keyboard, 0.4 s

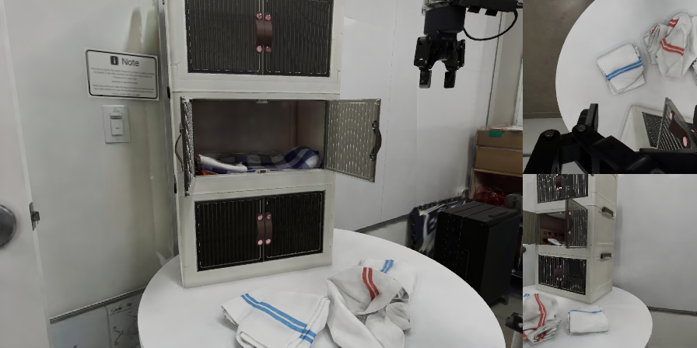R 391 -47 725, 3 100 6, -86 6 -50, 87. Camera 485, 0 20 98, 100 0 0

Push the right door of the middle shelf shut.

> a21 f10 w17 i3 j8 x43
